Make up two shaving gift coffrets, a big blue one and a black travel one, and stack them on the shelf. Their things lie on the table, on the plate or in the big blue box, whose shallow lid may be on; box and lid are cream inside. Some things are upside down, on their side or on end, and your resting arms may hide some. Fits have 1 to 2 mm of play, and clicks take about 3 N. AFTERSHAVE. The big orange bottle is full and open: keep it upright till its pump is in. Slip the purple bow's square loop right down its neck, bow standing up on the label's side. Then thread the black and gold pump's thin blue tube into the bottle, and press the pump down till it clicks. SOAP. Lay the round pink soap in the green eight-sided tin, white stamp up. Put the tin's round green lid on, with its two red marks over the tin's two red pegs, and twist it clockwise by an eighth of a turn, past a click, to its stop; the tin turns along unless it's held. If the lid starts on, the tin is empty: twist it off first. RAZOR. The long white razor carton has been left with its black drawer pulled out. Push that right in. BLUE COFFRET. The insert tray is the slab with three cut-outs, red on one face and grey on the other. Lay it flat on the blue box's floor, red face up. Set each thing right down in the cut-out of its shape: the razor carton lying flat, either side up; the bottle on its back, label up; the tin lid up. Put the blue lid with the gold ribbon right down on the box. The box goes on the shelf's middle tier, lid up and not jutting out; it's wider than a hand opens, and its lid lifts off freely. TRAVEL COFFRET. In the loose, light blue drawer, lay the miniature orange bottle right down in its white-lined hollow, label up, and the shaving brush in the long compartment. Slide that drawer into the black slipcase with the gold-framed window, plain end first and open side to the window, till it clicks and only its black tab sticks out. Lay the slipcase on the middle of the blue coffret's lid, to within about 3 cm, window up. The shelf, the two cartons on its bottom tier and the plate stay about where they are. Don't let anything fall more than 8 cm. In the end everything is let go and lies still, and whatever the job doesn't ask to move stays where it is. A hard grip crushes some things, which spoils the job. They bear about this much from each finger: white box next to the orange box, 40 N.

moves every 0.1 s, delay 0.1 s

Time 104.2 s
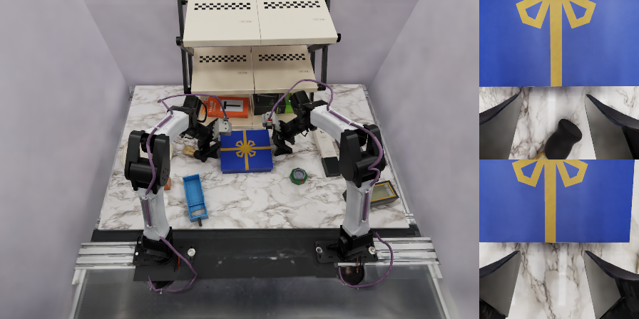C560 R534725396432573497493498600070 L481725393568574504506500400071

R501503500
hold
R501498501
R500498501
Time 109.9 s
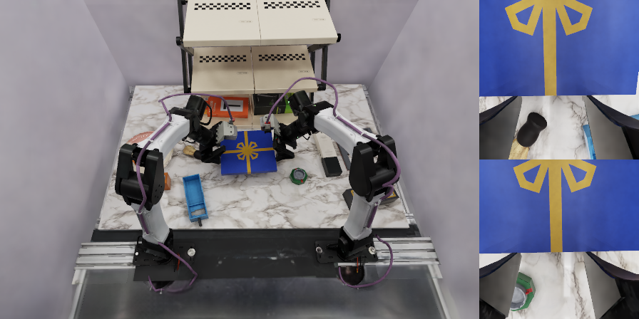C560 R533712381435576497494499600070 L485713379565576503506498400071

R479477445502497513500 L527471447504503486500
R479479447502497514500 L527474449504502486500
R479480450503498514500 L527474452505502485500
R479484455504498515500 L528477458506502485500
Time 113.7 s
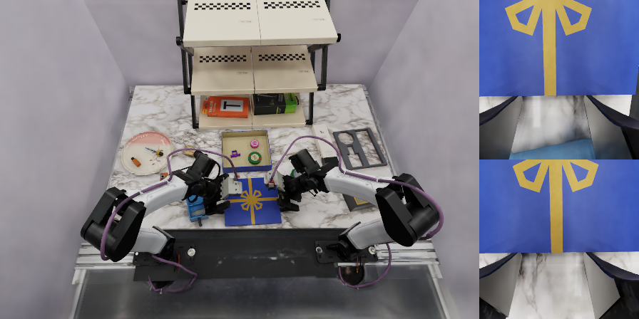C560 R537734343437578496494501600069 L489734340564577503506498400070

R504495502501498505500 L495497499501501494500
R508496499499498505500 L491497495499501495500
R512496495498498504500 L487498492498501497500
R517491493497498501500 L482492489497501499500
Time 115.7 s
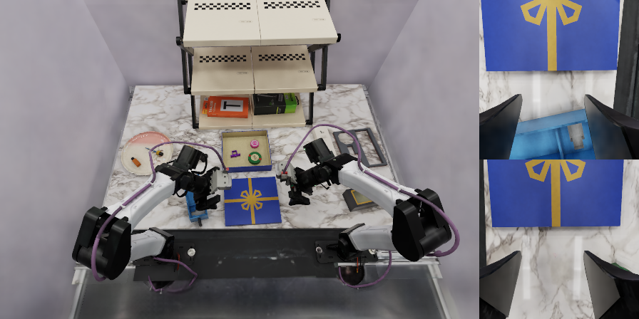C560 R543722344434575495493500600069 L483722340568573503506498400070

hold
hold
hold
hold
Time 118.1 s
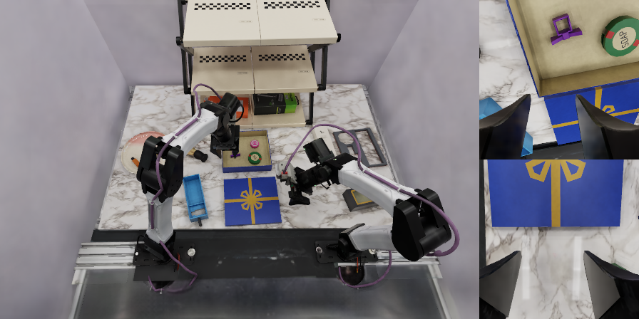C560 R543721344433575495493500600069 L491718383513597519599488495050

L502513520501480511500
L502513519502481511500
L503512520502483510500
L503513518503485510500
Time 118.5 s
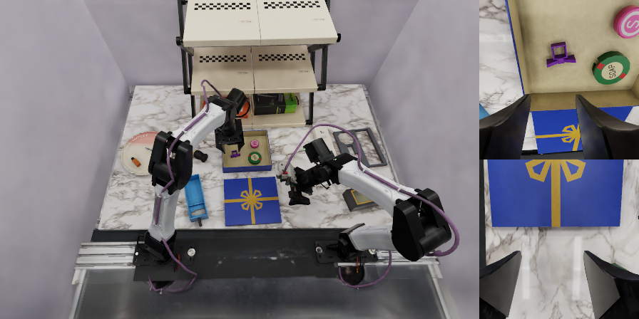C560 R543721344433575495493500600069 L494719390506598520599492511050

L501513514502488509500
L500512511502490509500
L498510507502492508500
L496509504502494508500
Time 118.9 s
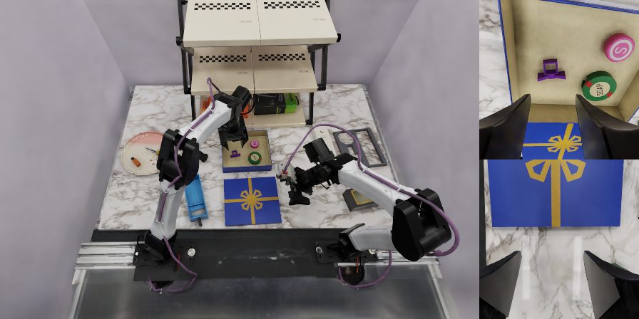C560 R543721344433575495493500600069 L497721395502598522598493520050

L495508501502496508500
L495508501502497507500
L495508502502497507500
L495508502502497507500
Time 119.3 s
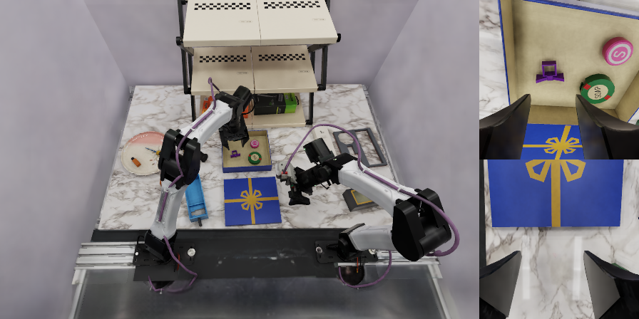C560 R543721344433575495493500600069 L497721395501598522597494522050

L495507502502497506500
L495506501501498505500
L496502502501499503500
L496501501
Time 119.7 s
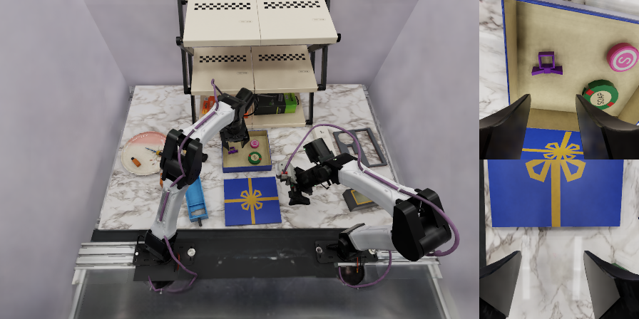C560 R543721344433575495493500600069 L497723395496597523597498524050

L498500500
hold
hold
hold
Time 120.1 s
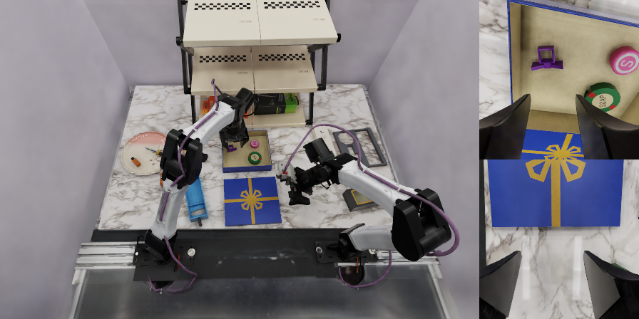C560 R543721344433575495493500600069 L496723396494597524597500524050

L499499500501500500484
L499498501503499500484
L495494495505499500488
L491491490506499500500
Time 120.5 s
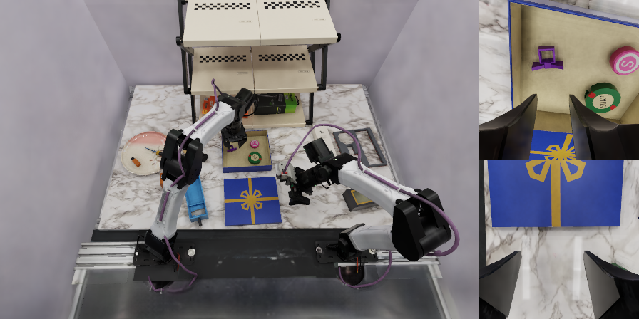C560 R543721344433575495493500600069 L496724396494597524597500524035

L487482486510498500500
L489468489515498499500
L489461498523497499500
L489461504528496500500
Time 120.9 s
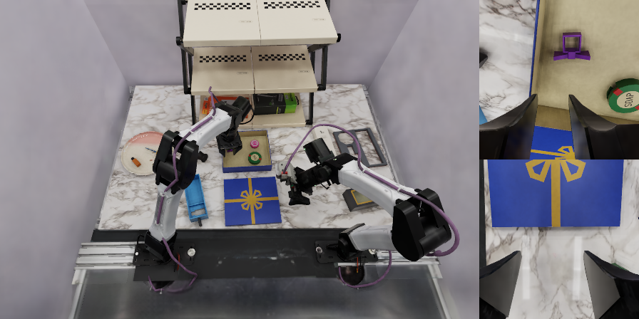C560 R543721344433575495493500600069 L490724389489596525597504525034

L494475513527496501500
L499487521524497501500
L507497530519498501500
L510504532515498501500
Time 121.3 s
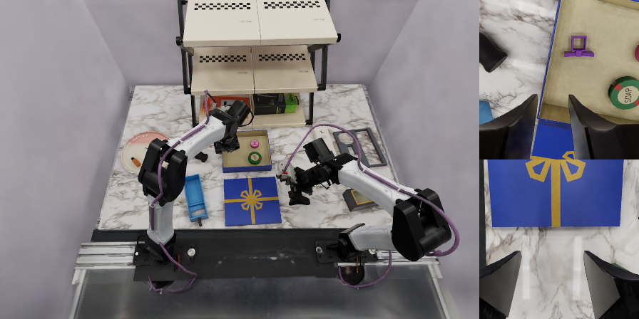C560 R543721344433575495493500600069 L488719389486589543596502527034

L512505531512498501500
L513509529509499501500
L514505525508499500500
L513498523508499499500
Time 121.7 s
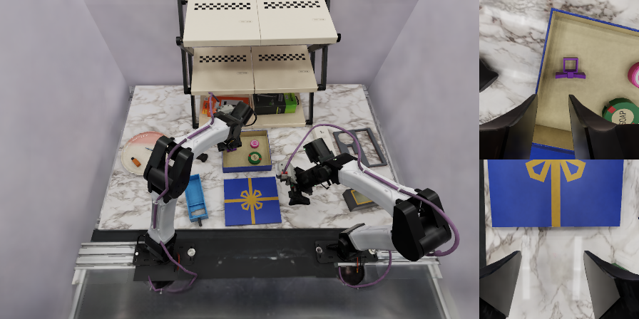C560 R543721344433575495493500600069 L489723395483586548596503529034

L511493518507500498500
L509492515507500498500
L507494511505500498500
L506495510505500498500
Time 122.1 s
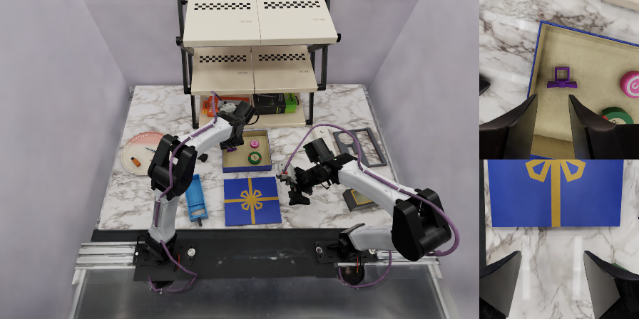C560 R543721344433575495493500600069 L491724398483584551596502529034

L506495509505500498500
L506495509505500498500
L505495508504500499500
L504496505
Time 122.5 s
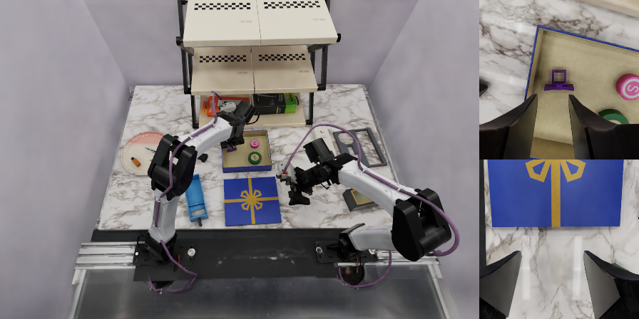C560 R543721344433575495493500600069 L491723399483583553596501529034

L502497503
hold
hold
hold
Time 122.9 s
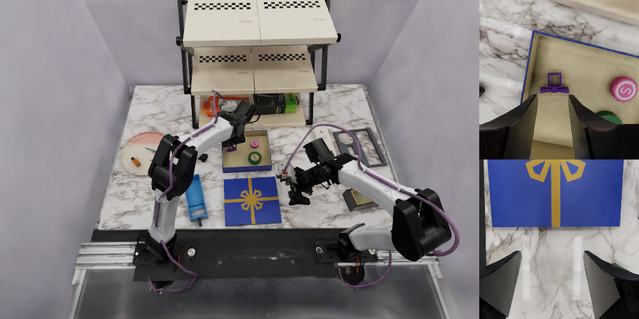C560 R543721344433575495493500600069 L492722401484582554596500529034

hold
L500503502
L500505504500500499500
L500506506
L499508505
L499509504
L499508503
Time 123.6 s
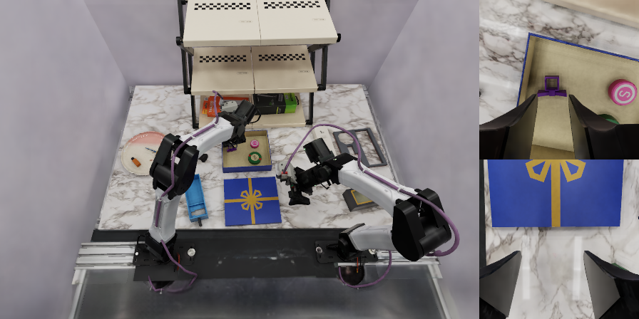C560 R543721344433575495493500600069 L493724402484582555596499529034

L498510502
L497512501
L496513501
L495514500
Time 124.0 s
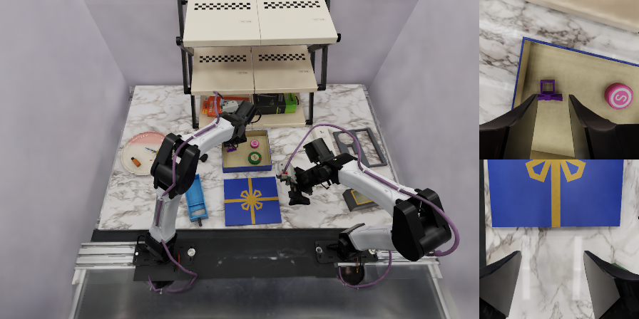C560 R543721344433575495493500600069 L494724403485581556596498529034

L494516500
L493516499
L492518499
L491519498497500501500
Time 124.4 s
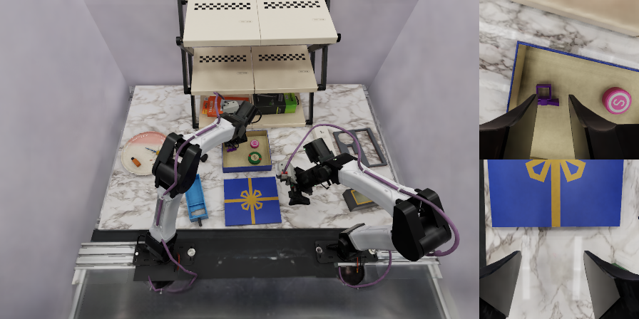C560 R543721344433575495493500600069 L495726405485581557596497529034

L491519497497501501500
L491520496496501501500
L490519496496501502500
L491518496496501502500
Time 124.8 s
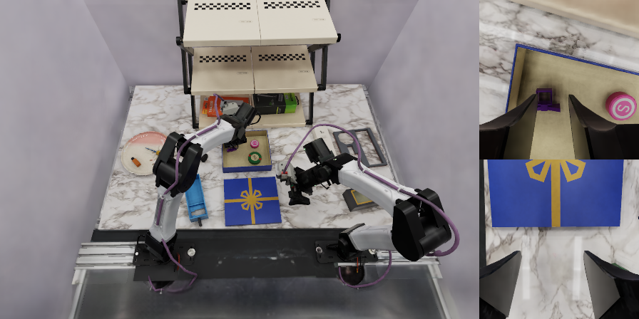C560 R543721344433575495493500600069 L494729405485581557596497529034

L491517495496501502500
L491514494496501501500
L491512494496500501500
L492511494496500501500
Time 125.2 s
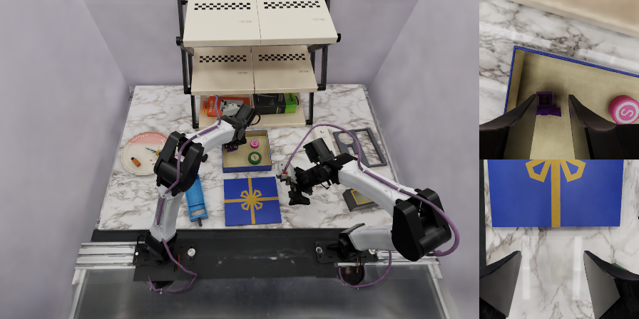C560 R543721344433575495493500600069 L494730405485581557596497529034

L492510494496501501500
L492510494496501501500
L493510494497501501500
L500500500500500500500
hold
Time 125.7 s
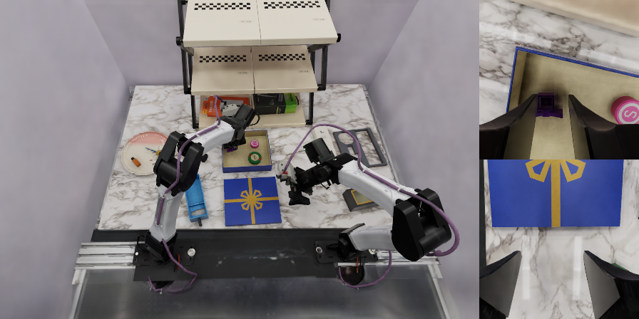C560 R543721344433575495493500600069 L493731405485581557596498529034

hold
L500498499
L500497499
L500497499
L500496499
L500495498
L500494498
L500493497
L500492497
L500491497
L500490497
L500489496
L501485495
L501481494
L502479495501500500500
L503477496
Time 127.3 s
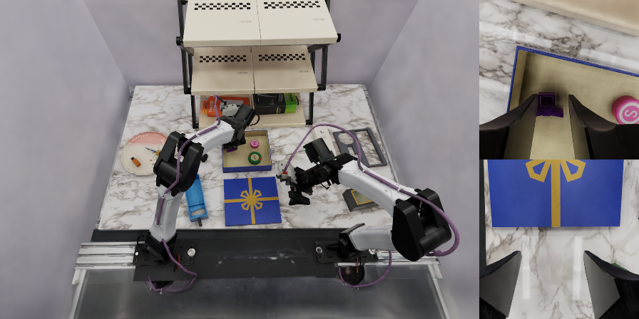C560 R543721344433575495493500600069 L493731405484581556596498529034

L504476499503500499500
L505475501504499498500
L505475503504499498500
L505474503504499498500
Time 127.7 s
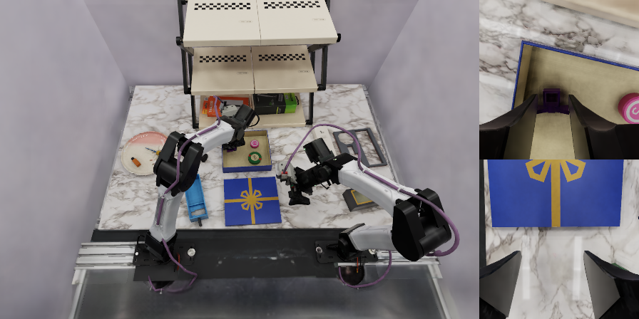C560 R543721344433575495493500600069 L492731404483582554596500529034

L505474504505499497500
L506474504505499497500
L505476504505499497500
L505479503504499498500
